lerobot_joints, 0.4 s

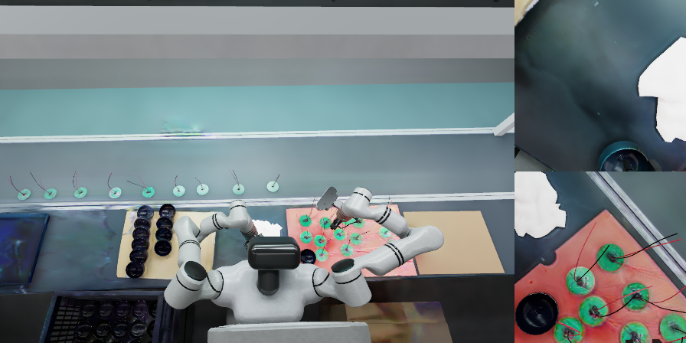R joints 36 49 -105 -119 -89 -96 183, 256 -299 188, 9 -3 -100, 77 -63 9, 24. L joints -51 -111 114 108 116 108 -305, 177 19 98, -16 -23 -96, 68 -73 6, 23. Camera -102 48 1338, 46 -2 -89, -2 -100 1
{"right_j1.pos": 35.6, "right_j2.pos": 48.8, "right_j3.pos": -104.8, "right_j4.pos": -119.5, "right_j5.pos": -88.8, "right_j6.pos": -95.9, "right_j7.pos": 182.9, "right_grip.pos": 37, "left_j1.pos": -51.5, "left_j2.pos": -111.2, "left_j3.pos": 113.6, "left_j4.pos": 108.1, "left_j5.pos": 115.7, "left_j6.pos": 108.5, "left_j7.pos": -305.1, "left_grip.pos": 35}

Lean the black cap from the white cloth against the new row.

{"right_j1.pos": 18.5, "right_j2.pos": 45.0, "right_j3.pos": -94.5, "right_j4.pos": -114.0, "right_j5.pos": -90.6, "right_j6.pos": -90.7, "right_j7.pos": 166.4, "right_grip.pos": 38, "left_j1.pos": -62.8, "left_j2.pos": -119.7, "left_j3.pos": 117.0, "left_j4.pos": 95.2, "left_j5.pos": 114.1, "left_j6.pos": 100.6, "left_j7.pos": -312.2, "left_grip.pos": 37}
